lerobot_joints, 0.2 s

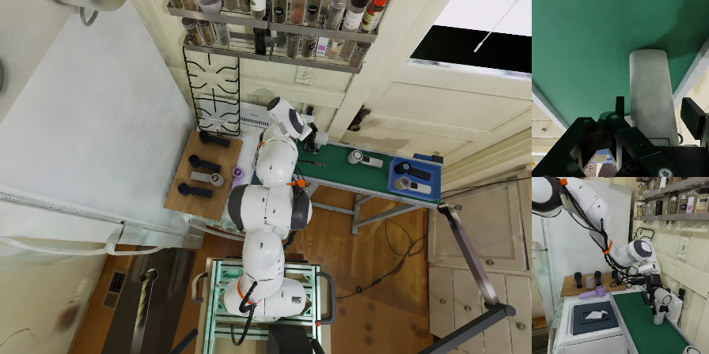R joints 4 35 -11 -97 -41 120 117, 640 -213 131, -11 -65 -75, 99 -17 -1, 56. Camera 132 -7 1152, 31 3 -95, 6 -100 -1
{"j1.pos": 3.7, "j2.pos": 34.7, "j3.pos": -11.3, "j4.pos": -96.9, "j5.pos": -41.1, "j6.pos": 119.9, "j7.pos": 117.4, "grip.pos": 65}

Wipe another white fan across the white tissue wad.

{"j1.pos": 3.7, "j2.pos": 32.5, "j3.pos": -10.8, "j4.pos": -97.1, "j5.pos": -39.8, "j6.pos": 118.1, "j7.pos": 115.7, "grip.pos": 99}
